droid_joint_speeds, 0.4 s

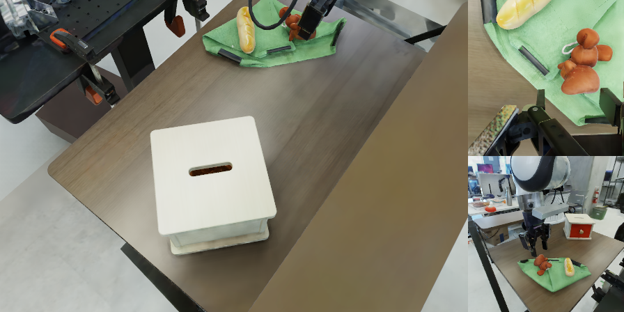R joints 14 48 6 -95 -5 130 12, 578 210 65, -22 -5 -97, -19 98 -1, 60. Camera 816 -264 542, -30 33 -89, 74 67 0

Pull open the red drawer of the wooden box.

[0.17, -0.49, -0.54, -0.91, -0.26, 1.03, 0.75, 0.32]
